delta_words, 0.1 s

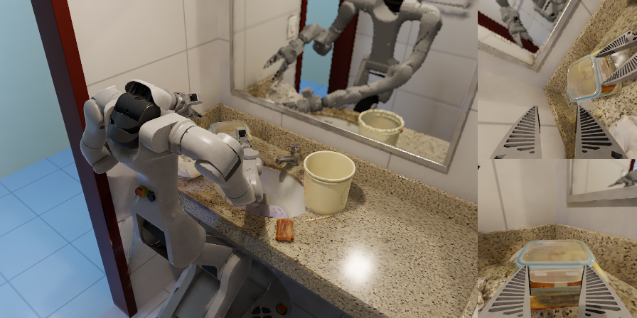R -26 1019 1672, -23 24 94, 97 0 23, 96. L -181 866 1675, 36 53 77, 20 76 -62, 72. Camera 1087, 0 56 83, 100 0 0

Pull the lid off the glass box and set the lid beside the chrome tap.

R up 1 tipaway 0 close 6 L close 1
